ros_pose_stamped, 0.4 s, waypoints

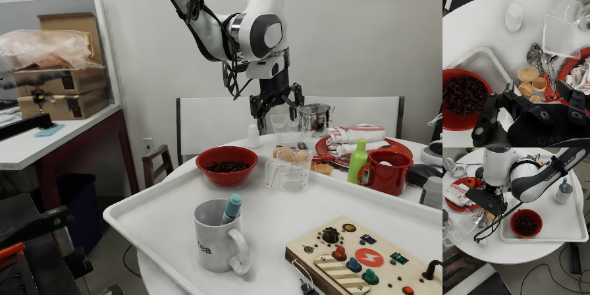R 791 152 118, 21 5 -98, 87 -46 17, 79. Camera 159 -364 396, 58 72 -39, 76 -65 -6
pose: {position: {x: 0.7907, y: 0.1519, z: 0.1176}, orientation: {x: 0.849, y: 0.518, z: 0.102, w: 0.035}}
gripper: {position: 0.0786}

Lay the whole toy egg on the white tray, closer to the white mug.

pose: {position: {x: 0.8053, y: 0.1494, z: 0.0245}, orientation: {x: 0.822, y: 0.560, z: 0.096, w: 0.045}}
gripper: {position: 0.0789}
